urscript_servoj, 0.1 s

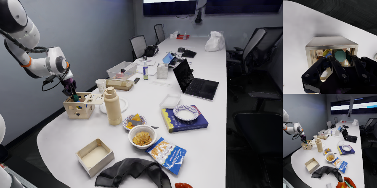R joints 35 43 0 -99 -4 147 106, 567 387 141, 9 3 -100, 93 36 9, 37. Camera 27 -415 645, 76 38 -53, 42 -91 -5
servoj([0.6068, 0.7425, -0.0067, -1.7342, -0.0758, 2.5661, 1.8515])
rq_move(148)

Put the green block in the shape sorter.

servoj([0.6100, 0.7732, -0.0080, -1.7259, -0.0768, 2.6057, 1.8573])
rq_move(255)
